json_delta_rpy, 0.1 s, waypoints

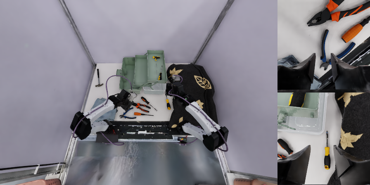R 289 -209 207, 84 7 -54, 7 -100 -2, 55. L 186 146 86, 29 -35 -89, -72 -69 3, 34. Camera -177 29 982, 49 2 -87, 1 -100 -2

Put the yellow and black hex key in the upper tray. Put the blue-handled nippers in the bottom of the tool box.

{"right": {"position": {"x": -32.5, "y": -13.1, "z": -86.5}, "rotation": {"roll": -1.2, "pitch": 6.7, "yaw": -0.4}}, "left": {"position": {"x": -1.3, "y": -6.8, "z": -15.3}, "rotation": {"roll": 0.9, "pitch": -1.1, "yaw": -2.5}}}
